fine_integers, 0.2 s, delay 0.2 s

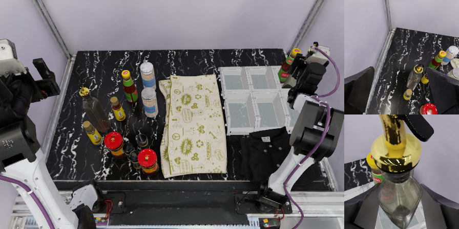R 514 -515 181, 92 -37 -10, -38 -93 0, 63. L 230 380 462, 96 21 -20, 22 -98 1, 86. Camera -177 6 953, 51 2 -86, 0 -100 -2
51391,-51455,18098,21181,-4091,19109,6278,22975,37986,46239,-23222,-2584,-18954,8640

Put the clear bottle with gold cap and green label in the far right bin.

51489,-51292,17610,21132,-4034,19103,2254,22983,37978,46256,-23229,-2579,-18953,8640
